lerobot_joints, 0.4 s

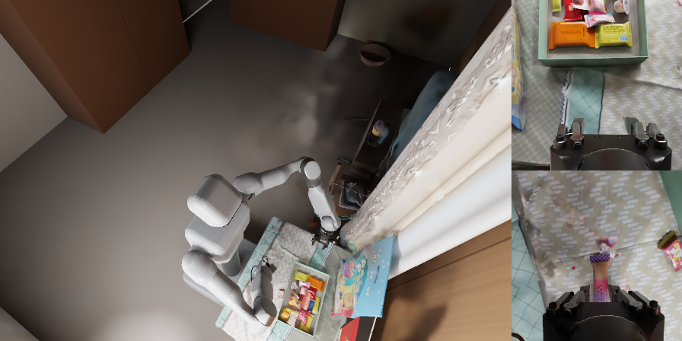R joints 16 82 -114 99 104 -30 28, 253 -39 14, 1 0 -100, 96 -29 1, 25. L joints -33 -42 108 -81 -43 12 39, 461 301 130, 0 -20 -98, -100 -8 2, 56. Camera 367 -347 1858, -25 47 -84, 88 47 0
{"right_j1.pos": 16.4, "right_j2.pos": 81.5, "right_j3.pos": -114.1, "right_j4.pos": 98.6, "right_j5.pos": 104.3, "right_j6.pos": -30.2, "right_j7.pos": 28.2, "right_grip.pos": 29, "left_j1.pos": -32.8, "left_j2.pos": -41.5, "left_j3.pos": 108.2, "left_j4.pos": -80.7, "left_j5.pos": -43.1, "left_j6.pos": 12.1, "left_j7.pos": 39.3, "left_grip.pos": 64}

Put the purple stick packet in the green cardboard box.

{"right_j1.pos": 19.2, "right_j2.pos": 80.6, "right_j3.pos": -113.2, "right_j4.pos": 102.2, "right_j5.pos": 106.0, "right_j6.pos": -31.0, "right_j7.pos": 29.5, "right_grip.pos": 25, "left_j1.pos": -32.8, "left_j2.pos": -41.5, "left_j3.pos": 108.2, "left_j4.pos": -80.7, "left_j5.pos": -43.1, "left_j6.pos": 12.1, "left_j7.pos": 39.3, "left_grip.pos": 64}
